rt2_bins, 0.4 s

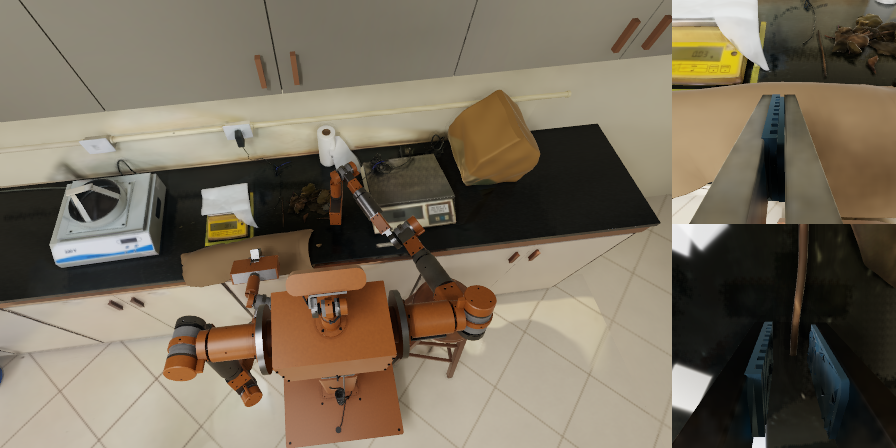R 571 -68 28, 0 0 -100, 99 -17 0, 18. L 388 247 141, 82 2 -57, 2 -100 -1, 0. Camera -200 -9 1369, 48 -3 -88, -11 -99 -2

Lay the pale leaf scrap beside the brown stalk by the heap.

0 77 165 139 138 126 148 182 128 128 128 128 128 128 255
